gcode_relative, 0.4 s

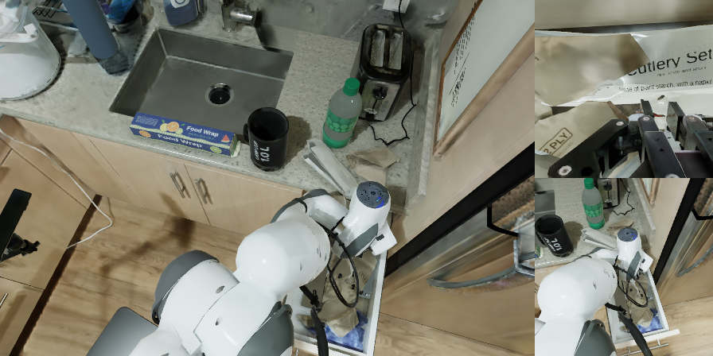R 667 -230 -106, 3 -14 -99, 99 16 1, 20. Camera 274 -125 942, 39 20 -90, 46 -89 0

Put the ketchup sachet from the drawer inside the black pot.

G91 G1 X-1.6 Y26.9 Z68.2 A0.0 B-0.3 C5.6 S0.4
